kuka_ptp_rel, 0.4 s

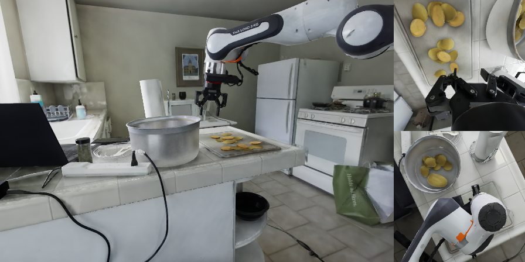R joints 0 43 -1 -55 3 106 32, 789 7 127, 12 6 -99, 56 82 11, 73. Camera 219 692 243, 67 -71 -21, -73 -68 -3

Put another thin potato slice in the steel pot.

PTP_REL {A1 -3.93, A2 3.23, A3 0.52, A4 1.78, A5 -0.87, A6 -0.20, A7 -12.20}
GRIP(73.3)
